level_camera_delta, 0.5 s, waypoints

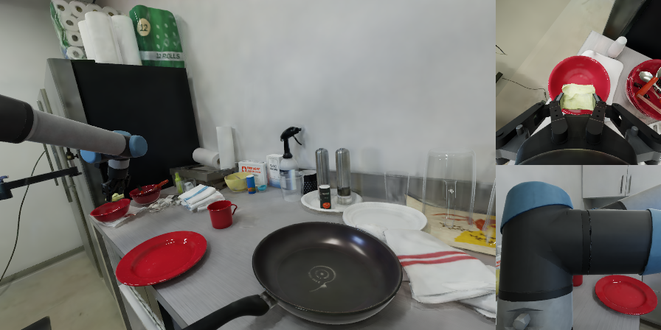R -643 272 939, -42 90 12, 27 -1 96, 53. Camera 392, -3 22 98, 99 14 0

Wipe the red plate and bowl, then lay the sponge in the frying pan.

R474556512500500500460
